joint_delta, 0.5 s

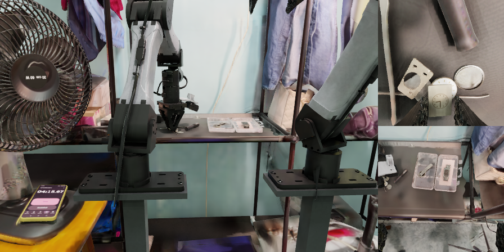R joints 26 64 101 -85 17 18, 222 -134 374, 69 2 -72, 2 -100 0, 94. L joints -10 123 90 -57 0 52, 397 123 19, 1 0 -100, -88 -48 0, 25. Camera -471 102 251, 97 -4 -25, -4 -100 0

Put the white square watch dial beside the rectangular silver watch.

L500499500497499500490
